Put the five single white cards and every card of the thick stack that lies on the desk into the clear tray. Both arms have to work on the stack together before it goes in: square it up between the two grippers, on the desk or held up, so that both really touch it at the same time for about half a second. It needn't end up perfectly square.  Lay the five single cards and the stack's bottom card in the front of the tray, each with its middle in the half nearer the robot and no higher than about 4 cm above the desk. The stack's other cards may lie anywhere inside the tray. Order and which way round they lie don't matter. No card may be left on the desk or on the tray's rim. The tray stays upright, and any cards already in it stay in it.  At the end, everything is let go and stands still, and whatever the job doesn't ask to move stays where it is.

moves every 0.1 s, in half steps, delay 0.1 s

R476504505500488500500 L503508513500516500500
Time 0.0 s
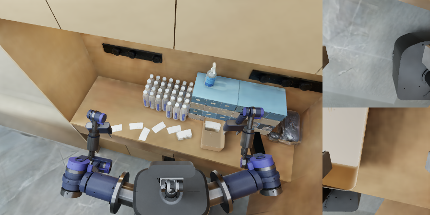C558 R625830405498600500600502500090e634813346 L391828399500600499600500500090e385814343

R448508512500474500500 L507516530500532500500
R410512521500454500500 L510530550502556499500
R382518527500440500500 L514540565502576499500
R367518531500434500500 L516546573500582500500
R366518532503434500500 L517548578500584500500
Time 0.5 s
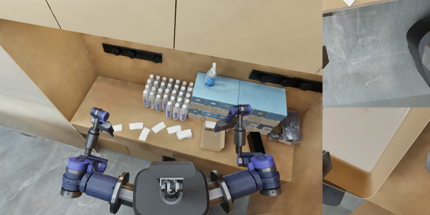C558 R609832408499600499595501530090e629813349 L393835408500600499591500458090e378812345

R366518532503434500500 L514552577502584499500
R366518529500432500500 L514554577502582499500
R365518530500432500500 L513554566500566500500
R365518530502434499500 L512554556502552499500
R366516529502434499500 L510544540502528499500
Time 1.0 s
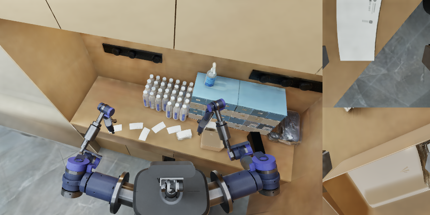C558 R572838417499600499554501584090e614808359 L396852428500600499532499405090e368803353

R365516530502434499500 L508534527
R366518532501434502500 L505516514
R367520531501434502500 L505502506
R377528526502440499500 L505498504
R384536523502444499500 L505498504
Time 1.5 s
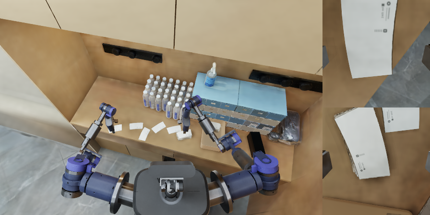C558 R538844425500600500495500600090e597798369 L396858432500600499525499403090e368802354

R403546518502470499500 L502498503
R418550518500494500500
R441542512
R459532506
R480516503
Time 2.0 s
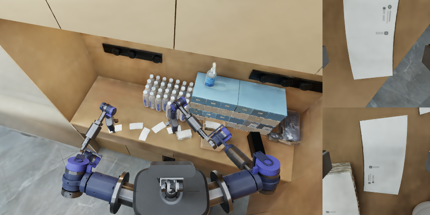C558 R518856429500600499476501597090e582790372 L397858433500600499525499403090e368802355

R493504500
hold
hold
R502514506502500499489 L502514506500500500488
R507530510500502500489 L507528512500502500488
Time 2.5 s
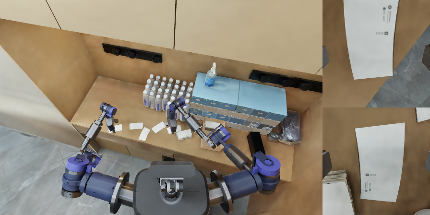C558 R516857430500600499476501597090e580789372 L397858433500600499525499403090e368802355

R505534506500502500495 L504532509500502500495
R501530502 L502530503
R500522500 L500522500
R500516500 L500514500
R500510500500500500494 L500508500500500500495
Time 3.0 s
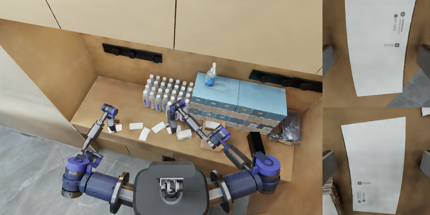C558 R517864432500600500477500597080e580789371 L398864435500600500524500403078e370803355

R500506500500500500494 L500506500500500500495
L500504500
hold
hold
hold
R500502500 L499502498
R500504500 L500502500
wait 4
R500502500500500500476 L500502500500500500476
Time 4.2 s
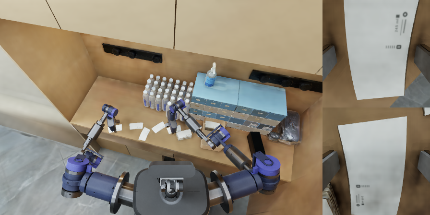C558 R517865432500600500477500597075e580790371 L398865435500600500524500403074e370803355

R500502500500500500476 L500502500500500500476
R500500497500500500490 L504500499500500500490
R502502499500500500491 L502496499500500500490
R502502499500500500491 L500498500500500500490
hold
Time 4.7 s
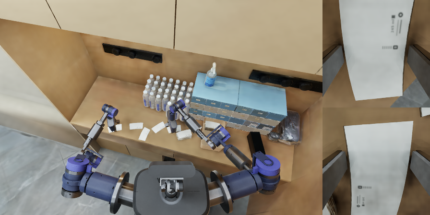C558 R517865432499600501477499597060e579790371 L398865435500600500524500403061e371803355

R496478501 L518482501
R492456503 L535464503
R474452482500514500490 L580468512500508500490
R457458460500528500490 L615480518500514500490
R439480433500542500490 L633490519500516500490
R431502417500552500490 L635496518500516500490
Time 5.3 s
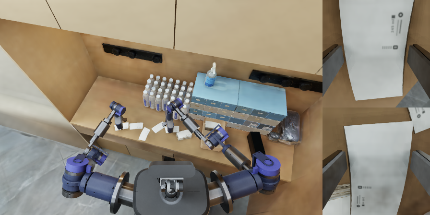C558 R510856426500600500493500600060e576789369 L416860437500600500518500402061e381801361

R445520431500536500490 L621502516502514499490
R463530455500522500490 L602504515502512499490
R482534476500512500490 L567514509500508500490
R489534486 L540518507
R496520495 L517512502
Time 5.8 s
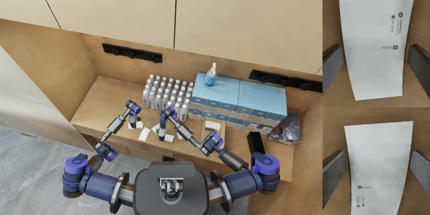C558 R500861414500600500518500598060e569792361 L441861441501600500508500400061e397799367

R499506498 L506504501
hold
hold
hold
R500502500 L500506500500500500518
R500504500 L498514501500500500518
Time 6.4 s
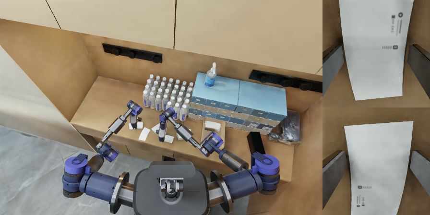C558 R500864413500600500518500598060e569792360 L442863441500600500508500400066e399799368

R502504499500500500515 L500514500500500500507
R500502500500500500515 L500510500
R507478500500500500508 L500506500500500500493
R513454500 L500506500500500500493
R551444501500490500506 L500504500
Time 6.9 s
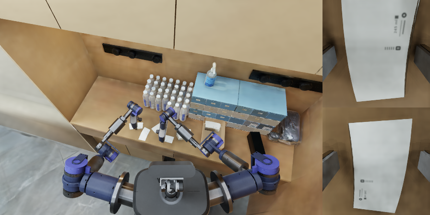C558 R501862413500600500518500598075e571794360 L442865441500600500508500400073e399799367

R585442503500480500505e575530523
R616472504499472498506e601540521
R631496503500464500505
R627506501500466500505
R615504503499470498500
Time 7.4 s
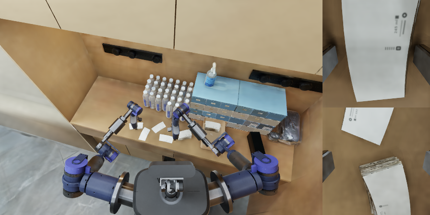C558 R522852414499600501496499600085e588801363 L442865441500600500508500400072e399799367

R582502502499478498500
R554502502500486500500
R524500499500494500500
R508502501
hold
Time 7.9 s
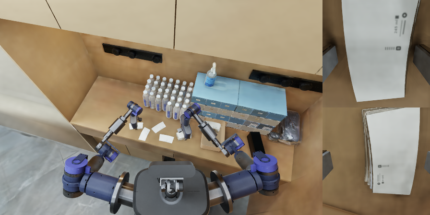C558 R541852414500600500478500598088e605805363 L442865441500600500508500400072e399799367

hold
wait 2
L500502500500500500478
L500502500500500500478
L500502500500500500489
L500502500500500500489
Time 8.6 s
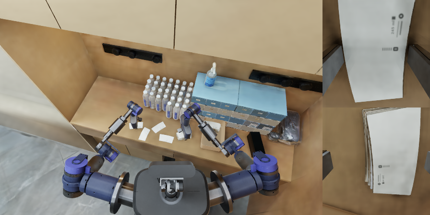C558 R541852414500600500478500598088e605805363 L443865441500600500508500400061e399799367

L500502500500500500489
L514486499
L528472497
L564472494500484500490
L594476494500470500490
L615486493500464500490
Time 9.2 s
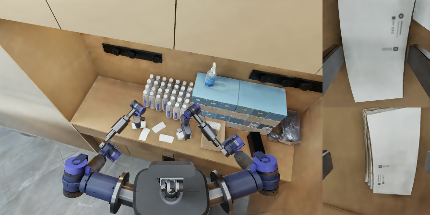C558 R541852414500600500478500598088e605805363 L449862441500600500513500401061e403798368

L620494492500460500490
L620496489500460500490
L618498490500462500490
L598502493500470500490
L579506495502476499490
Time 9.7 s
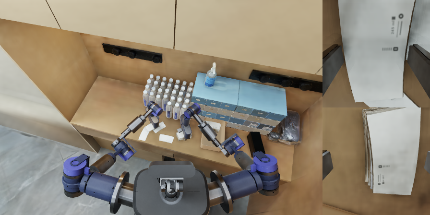C558 R541852414500600500478500598088e605805363 L482861438500600499550500414061e428791370

L552512496502486499490e527476509
L532518499e511480512
L513512500
hold
hold
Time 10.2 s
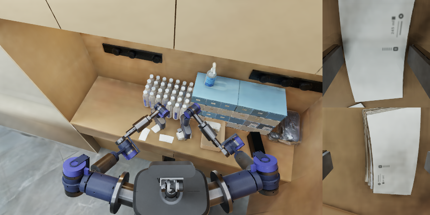C558 R541852414500600500478500598088e605805363 L491864437500600500558500419061e435787371

hold
L500504500500500500517
L500508500500500500517
L500510500500500500508
L500510497
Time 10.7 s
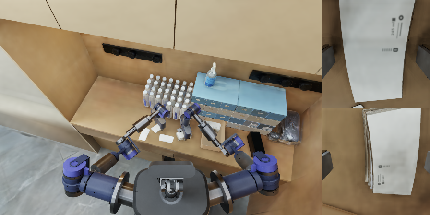C558 R541852414500600500478500598088e605805363 L491865438500600500558500419077e435787371

L502506499498500501493e492492509
L500506500500500500493e490490513
hold
hold
hold
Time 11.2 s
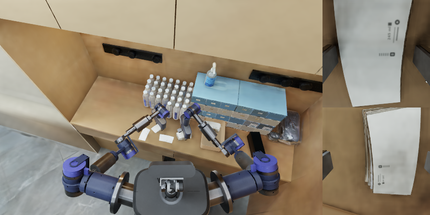C558 R541852414500600500478500598088e605805363 L492865437500600500558500418072e434786372

hold
L500500500500500500478
L500500500500500500478
L499502498498500501489
L499502498498500501489
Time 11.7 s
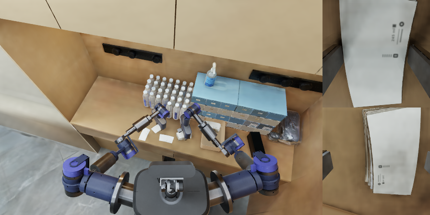C558 R541852414500600500478500598088e605805363 L492865438501600500558500418061e434786372

L500502500500500500489
L488486494
L479472489
L447474473500476500490
L420480458500454500490
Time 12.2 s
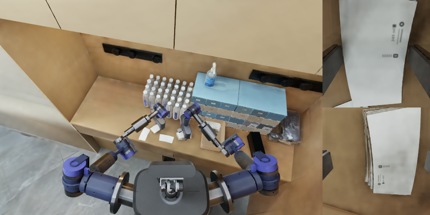C558 R541852414500600500478500598088e605805363 L489862436501600501560500420061e430789371

L403494448498446501490e411564462
L402500447500442500490e415560454
L413508456500452500490
L431514462498462501490
L456520476498478501490
